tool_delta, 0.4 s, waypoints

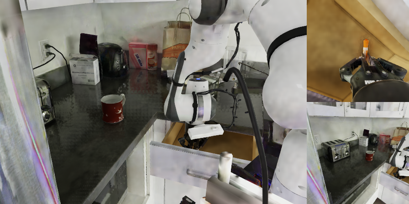R 169 673 908, 1 100 0, -96 1 -27, 16. Camera 539, 0 42 91, 100 0 0

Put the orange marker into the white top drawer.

R499502510499500499484
